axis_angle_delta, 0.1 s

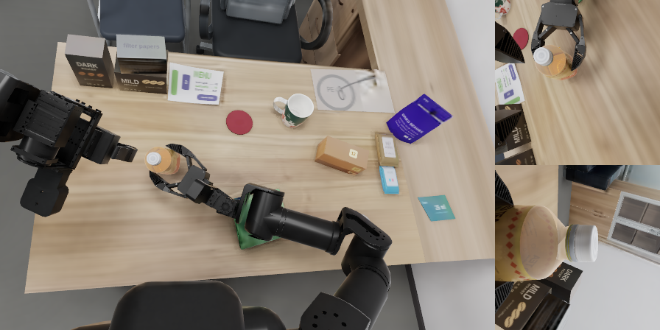R 448 41 123, 62 77 -17, 77 -54 34, 76. L 409 115 309, 30 -18 -94, 48 88 -2, 54. Camera 151 -3 946, 31 -22 -92, -8 -97 21

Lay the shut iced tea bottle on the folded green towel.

right position: 0.0 0.0 0.0; rotation: -0.80 0.60 0.05 0.1; gripper: 3.4
left position: 0.3 0.7 0.6; rotation: -0.48 -0.58 0.67 0.3; gripper: 5.5
